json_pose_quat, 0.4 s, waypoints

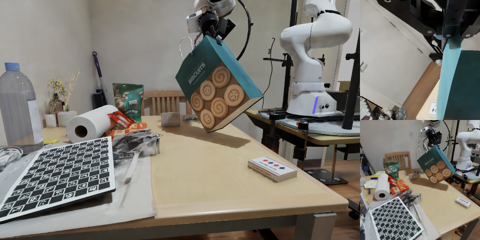R 457 100 341, 2 79 -62, 52 -54 -67, 5. Camera 694 808 230, -14 -97 -21, -99 14 -1
{"arm": {"position": [0.457, 0.100, 0.341], "rotation": [0.419, -0.868, -0.238, -0.125], "gripper": 0.005}}

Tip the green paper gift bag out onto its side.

{"arm": {"position": [0.487, 0.100, 0.350], "rotation": [0.515, -0.843, -0.066, -0.141], "gripper": 0.000}}
